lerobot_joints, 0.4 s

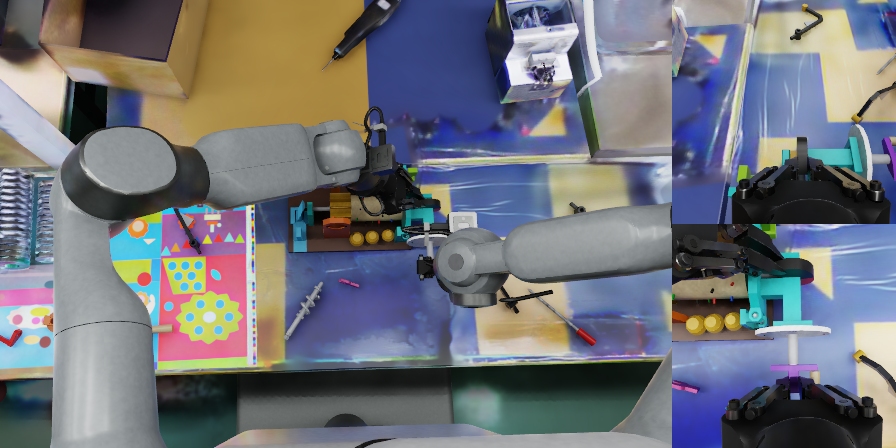R joints 32 50 -111 117 146 5 45, 336 -162 69, 16 3 -99, 0 -100 -3, 12. L joints 159 81 -82 -71 -71 10 21, 459 -149 90, -1 -61 -79, -100 1 1, 12. Camera 136 23 1135, 26 -1 -96, -3 -100 0
{"right_j1.pos": 31.8, "right_j2.pos": 49.8, "right_j3.pos": -110.8, "right_j4.pos": 116.7, "right_j5.pos": 146.4, "right_j6.pos": 5.3, "right_j7.pos": 45.0, "right_grip.pos": 13, "left_j1.pos": 159.1, "left_j2.pos": 80.8, "left_j3.pos": -81.7, "left_j4.pos": -70.6, "left_j5.pos": -70.8, "left_j6.pos": 10.2, "left_j7.pos": 21.0, "left_grip.pos": 13}

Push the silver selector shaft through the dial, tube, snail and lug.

{"right_j1.pos": 31.2, "right_j2.pos": 51.3, "right_j3.pos": -109.1, "right_j4.pos": 114.8, "right_j5.pos": 147.6, "right_j6.pos": 4.1, "right_j7.pos": 47.1, "right_grip.pos": 0, "left_j1.pos": 159.1, "left_j2.pos": 80.8, "left_j3.pos": -81.8, "left_j4.pos": -70.5, "left_j5.pos": -70.8, "left_j6.pos": 10.3, "left_j7.pos": 21.0, "left_grip.pos": 0}
